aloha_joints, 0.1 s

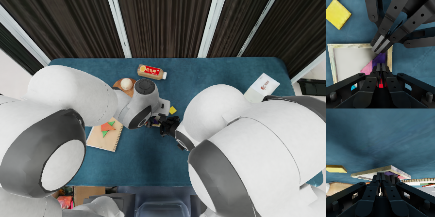R joints 37 21 -10 -150 155 132 -37, 413 10 28, 55 61 -57, -75 67 0, 1. L joints -4 18 -17 -144 16 161 15, 420 61 28, 0 0 -100, -99 11 0, 1. Camera 111 -9 867, 41 2 -91, 2 -100 -1
[-0.072, 0.318, -0.298, -2.514, 0.288, 2.806, 0.261, 0.02, 0.647, 0.367, -0.172, -2.618, 2.698, 2.302, -0.639, 0.02]

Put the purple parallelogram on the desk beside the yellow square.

[-0.056, 0.339, -0.293, -2.484, 0.284, 2.794, 0.289, 0.00, 0.649, 0.428, -0.170, -2.602, 2.706, 2.313, -0.645, 0.00]
